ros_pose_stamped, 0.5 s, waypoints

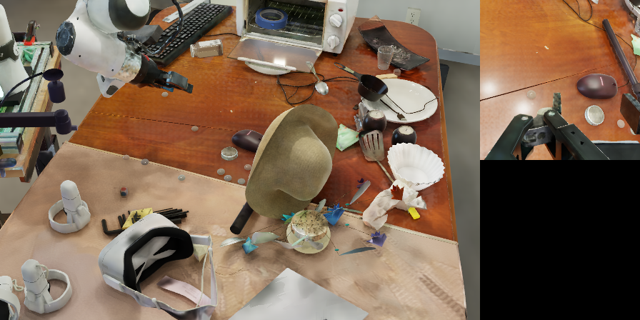R 487 -151 190, 64 41 -65, 72 -61 33, 64. Camera 560 -1400 1009, 5 76 -65, 100 -6 0
pose: {position: {x: 0.4874, y: -0.1508, z: 0.1898}, orientation: {x: -0.795, y: -0.441, z: -0.416, w: 0.024}}
gripper: {position: 0.0638}

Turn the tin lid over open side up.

pose: {position: {x: 0.5585, y: -0.2137, z: 0.0726}, orientation: {x: -0.837, y: -0.224, z: -0.483, w: 0.125}}
gripper: {position: 0.0643}
